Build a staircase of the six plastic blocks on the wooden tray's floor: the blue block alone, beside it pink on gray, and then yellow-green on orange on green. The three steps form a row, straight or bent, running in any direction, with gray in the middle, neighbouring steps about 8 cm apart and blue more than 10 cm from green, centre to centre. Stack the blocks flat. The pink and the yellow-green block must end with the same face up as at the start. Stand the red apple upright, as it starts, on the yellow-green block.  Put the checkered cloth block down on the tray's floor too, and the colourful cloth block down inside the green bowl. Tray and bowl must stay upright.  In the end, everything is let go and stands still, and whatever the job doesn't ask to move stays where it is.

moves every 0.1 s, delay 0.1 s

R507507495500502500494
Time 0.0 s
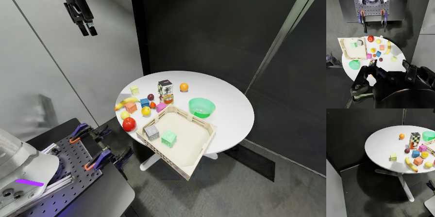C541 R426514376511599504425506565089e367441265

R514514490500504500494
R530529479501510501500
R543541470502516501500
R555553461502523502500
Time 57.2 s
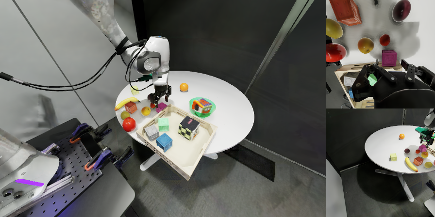C541 R495603377500600500573500569082e425462320

hold
hold
hold
R501505501501501499500
R503511503
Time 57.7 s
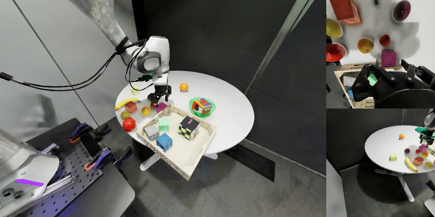C541 R495603377500600500572499569082e426463321

R505517503502501498500
R506521504502501497500
R505520503
R503517502
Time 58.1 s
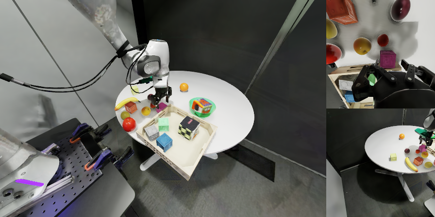C541 R497608378503600502572496569082e427464322

R498513498499501502500
R494509495497501504500
R495505496498501503500
R496502497498500503500
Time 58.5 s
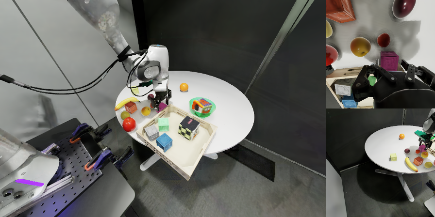C541 R496611377502600501573498569082e428466323

R497501497
R497500498
R497500498498500502460
R497500498498500502460
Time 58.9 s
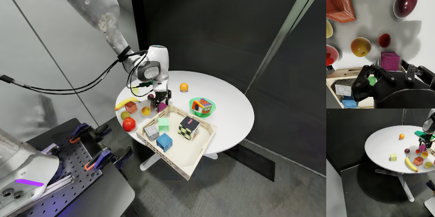C541 R495611377501600501573498569079e428466323

R498500498499500502460
R499500499499500501460
R500501499500500500460
R500501499500501500460
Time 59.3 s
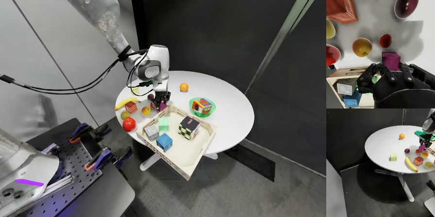C541 R495611377500600500573500569049e428466323

R500501499500501500460
R500501499500500500460
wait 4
R498493497
R497485496499500501490
R495472495
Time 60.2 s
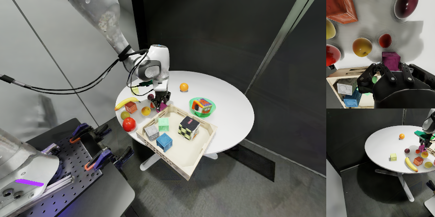C541 R495611377499600500573501569049e427465322

R495460495498500502490
R495437495
R496418494
R494412481499492499490
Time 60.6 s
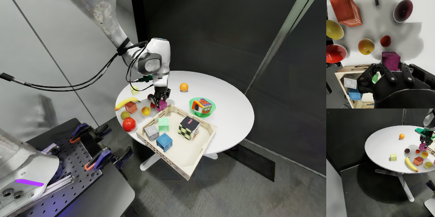C541 R494600377497600499573503568049e424460318

R491412468500485499490
R484435449500470499490
R479456435500458500490
R477480430500450500490
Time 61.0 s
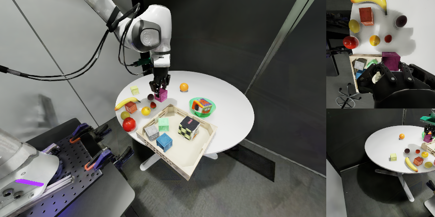C541 R494579368497600499554502584049e416450308

R476495432500446500490
R476503437501444499490
R478506442503442498490
R480511442503443497490
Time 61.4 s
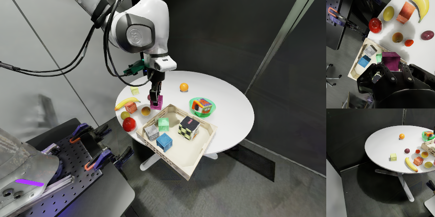C541 R488581348495600497501503600049e411445299

R482514441504444496490
R486519449503456496490
R489523458503466495490
R493521474502479495490
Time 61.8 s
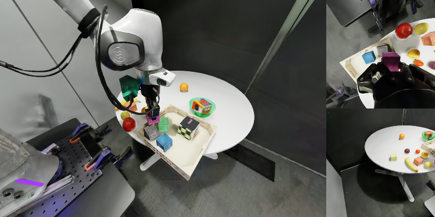C541 R484589331496600498453500588049e410444294

R497517487502488496490
R500510496502493496490
R503504500502496497490
R504500501502498497490
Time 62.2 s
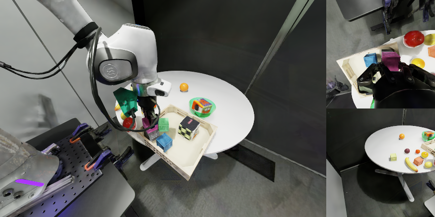C541 R483593328498600499446500584049e411444294

R504498501502499497490
R504497501502500497490
R504497501501500497490
R502497500
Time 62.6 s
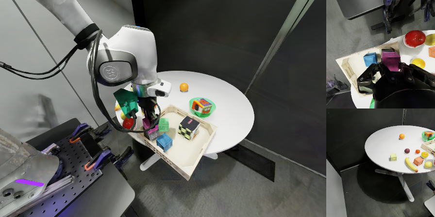C541 R484593329499600499446500584049e411444294

R501498499
R500498499
R499498500
R499497501
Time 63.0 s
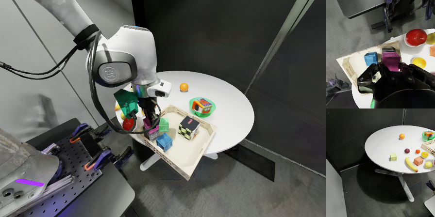C541 R484593328500600500446500584049e411444294

R498497501
R498497501
R499498500
hold
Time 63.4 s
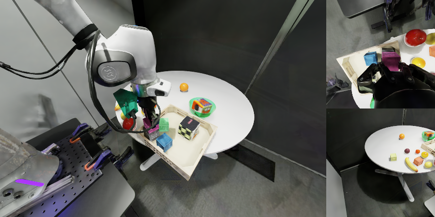C541 R484592329500600500446500584049e411444294

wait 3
R501505500
R502509500501500499490
R503512501
R505514502
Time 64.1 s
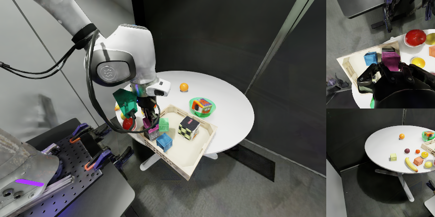C541 R484593329501600500446500584049e411444294

R502514501
R500513500500500502490
R500510500
R501508501
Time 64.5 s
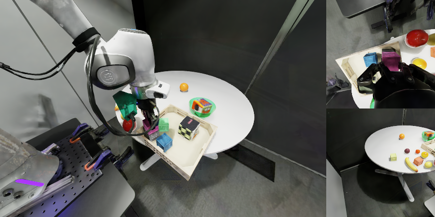C541 R483595328501600500446501584049e412444295

R502506501
R502506501
R502506501
R502506502
R503504502500500500532
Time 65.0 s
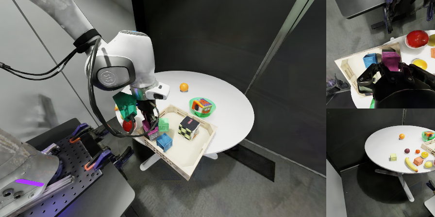C541 R482596328500600500445500584049e412445295

R504502502500500500532
R503501502500500499532
R502500502500500499524
R501500501500500500514
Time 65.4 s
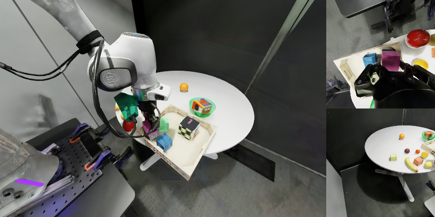C541 R483596328500600500445500584075e413445296

R500500500500500500505
hold
hold
hold
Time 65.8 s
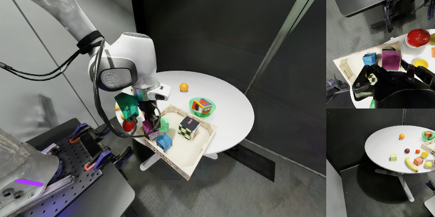C541 R484596329500600500445500584080e413445295

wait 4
R498492499
R496485498499500501500
R494474497
R492464497499500503500
R488450503
R485439508499499502500
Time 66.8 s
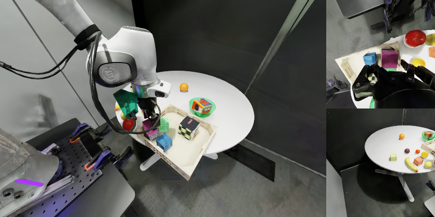C541 R483591329498600500445499584080e408443293

R474444523499496501495
R464454535499494500495
R452479549498491500500
R444500557498489500500
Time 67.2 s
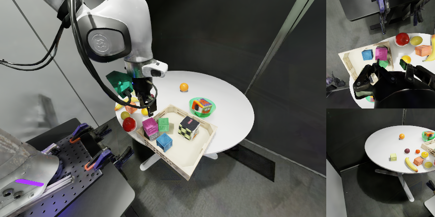C541 R475577342498600501438498579075e399440290

R440517560498487500500
R442526561498486500500
R446531562499486500500
R450534563499486500500
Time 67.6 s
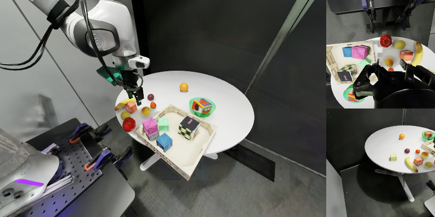C541 R458582359497600499428499569075e398441295

R458537559500489499500
R466539557500491498500
R478540545500494498500
R486540535500497498500
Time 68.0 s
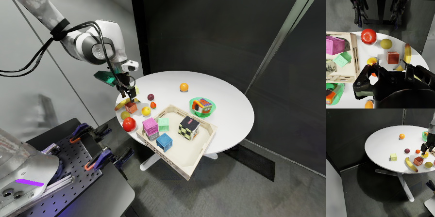C541 R444594376498600500419499559075e403445306

R495534522
R500528513
R503517507
R504508504
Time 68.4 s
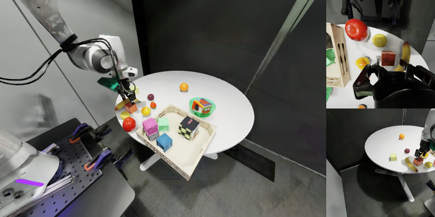C541 R443602380498600500419498558075e408449312

R504502503
R503499502
R501499501
hold
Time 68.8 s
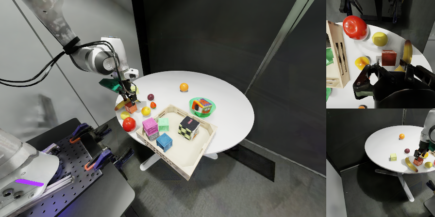C541 R444602381499600500419499559075e409450314

hold
hold
hold
hold
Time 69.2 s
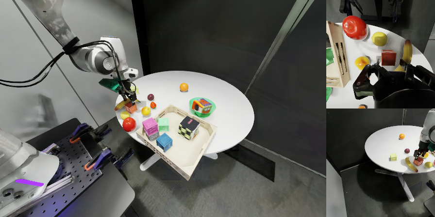C541 R444602381500600500419500559075e409450315

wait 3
R501506502501500499507
R503512505502500499507
R504519507503500498505
R504524508503500499500
R503523506
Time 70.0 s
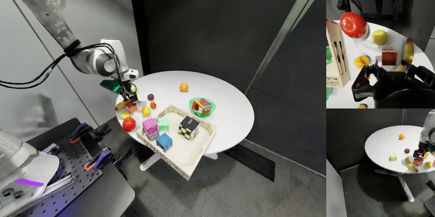C541 R444606382501600502419500559082e410452317

R502519505
R500514500499501501500
R498510495497501501500
R498506496
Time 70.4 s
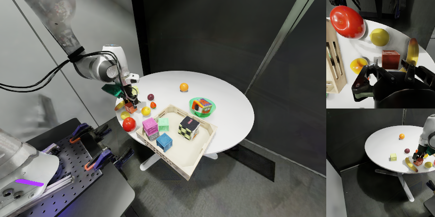C541 R444610381501600502419499559082e412454319

R499503498
hold
hold
R500501499498500501460
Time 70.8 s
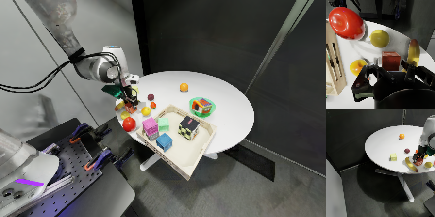C541 R444611381501600501419500559082e412454320

R500501499498500501460
R500501500499500501460
R500501500499500500460
R500501500499500500460
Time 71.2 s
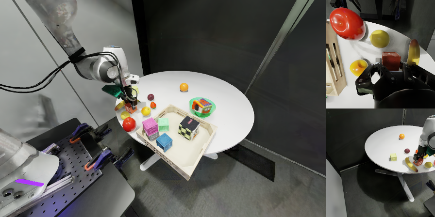C541 R444611381500600500420500559049e412454320

R500501500499500500460
R500501500500500500460
R500501500500500500460
hold
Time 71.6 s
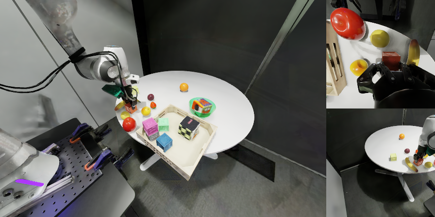C541 R444611381500600500419500559049e412454320

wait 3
R499493498
R498485495499500501490
R499473493498500501490
R501462491498501502490
R510442486499504501490
R518427482500507501490
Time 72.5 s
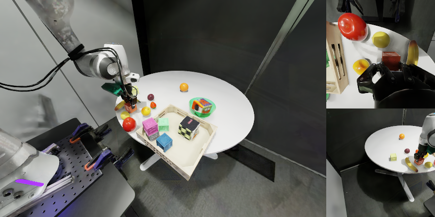C541 R445606379500600496420502561049e409451315

R533421470501513501490
R543421461502519500490
R553431451502527500490
R558442446502533500490
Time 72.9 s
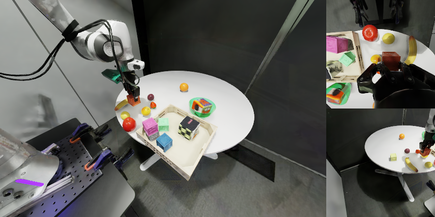C541 R459585371500600496433503574049e404444303

R560450445502538500490
R560454448502540500490
R559461452502539501490
R558467456502536501490
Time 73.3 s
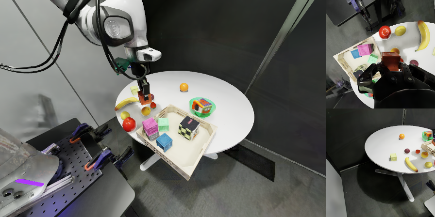C541 R480572353501600496467504594049e402441295

R551489465503529501490
R544509474504522501490
R529531487504514501490
R520543497504509501490
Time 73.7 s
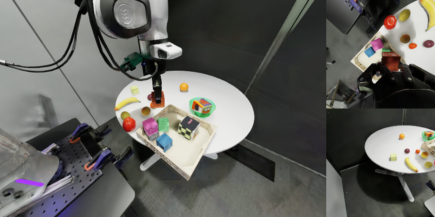C541 R495571341500600497493503600049e407443294

R512540505504505500490
R508531508503503500490
R506516508503501499490
R505504507504501499490
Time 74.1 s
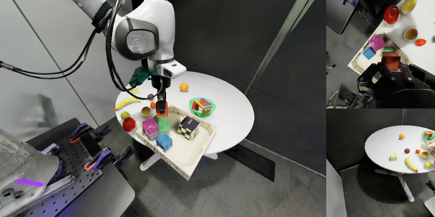C541 R497583341499600496496504600049e413446298

R504498507504501499490
R502495507504501499490
R502496506504501499490
R501496506504501499490
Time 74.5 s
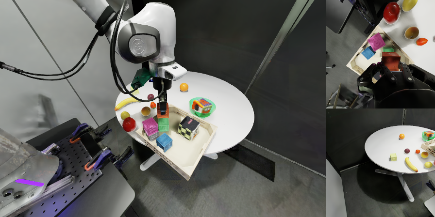C541 R498583341500600497497503600049e415446299

R500497504503500499490
R499497502
R499498500
R498498499
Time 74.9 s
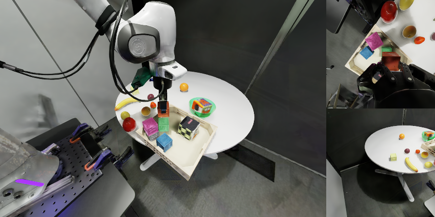C541 R498582343500600499498501600049e415446299

R498498498
R497498498
R497499498
R497499499
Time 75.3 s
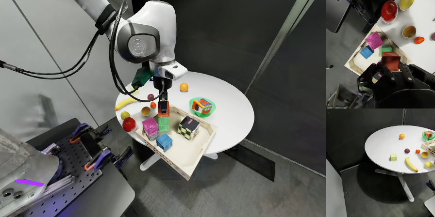C541 R498582343500600500497500600049e414446298

hold
hold
hold
hold
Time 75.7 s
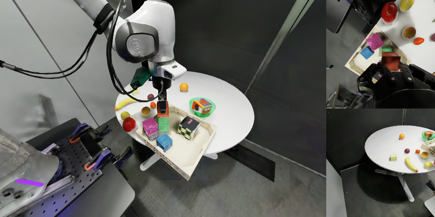C541 R498582342500600500497500600049e414446298

hold
R503507501501501499490
R504514502
R506522503501502498490
R508529504501501498490
R507534503
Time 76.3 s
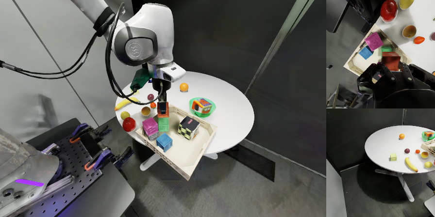C541 R499585343503600502498498600049e415447299

R506536503
R505531502
R505525502
R500519500499500502490
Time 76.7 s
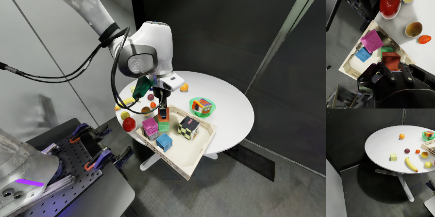C541 R499593343503600502498498600049e419449302

R496514498498500504490
R497510498498500504490
R498507499498500503490
R499505499498500503490
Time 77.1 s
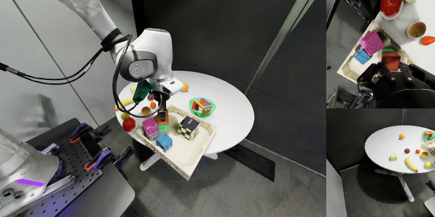C541 R498595342502600501498499600049e421450303

R499505500
R499505500
R500505500
R501504500499500502532
R503503501499500501532
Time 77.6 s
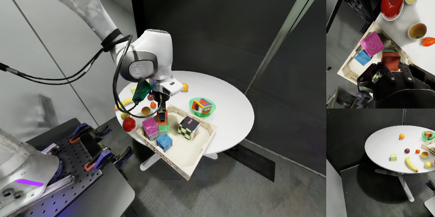C541 R497596342500600500498500600049e421451303

R503502501500500500532
R502501501500500500524
R501500500500500500514
R500500500500500500505
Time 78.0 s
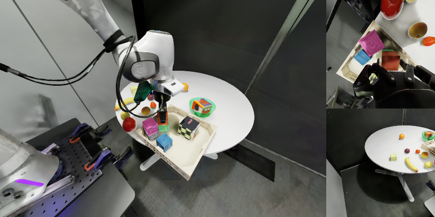C541 R498597342500600500498500600081e422451303

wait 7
R497492498500500501500
R495483497499500502500
R494470498
R494458499
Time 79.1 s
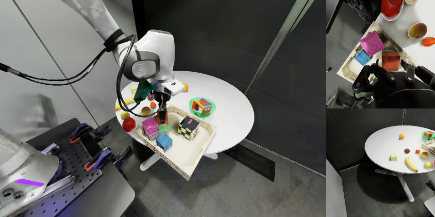C541 R497595342498600499498501600080e420450302

R489444508499499501500
R483434517499498500500
R471444538499496499500
R460459555499494499500
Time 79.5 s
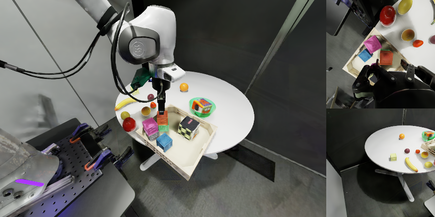C541 R493578350496600500495500600080e412446299

R450484568499492499500
R447504574498491499500
R448516575498489499500
R452521576498488498500
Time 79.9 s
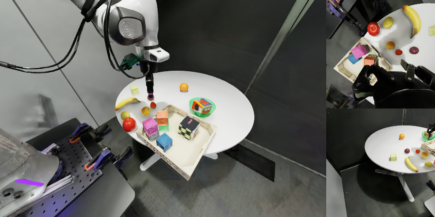C541 R477576369496600500484499599080e408445302

R457524578499488498500
R460525581500488497500
R460526583500488497500
R460526584500488497500
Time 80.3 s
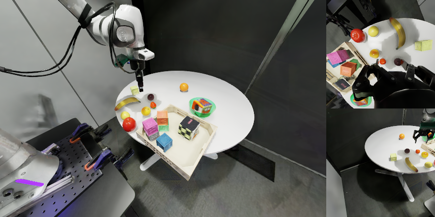C541 R458582395495600499468500595080e409450313

R460527586500488497500
R460527586501489498500
R464530583501491497500
R468533580500492497500
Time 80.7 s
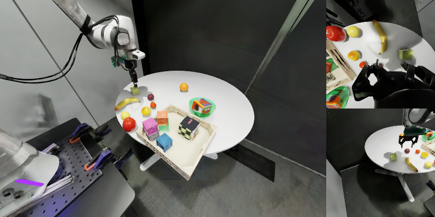C541 R443589419496600500456498590080e410458326

R478538565500495496500
R485542553500497496500
R496538534499499496500
R503532522500500496500
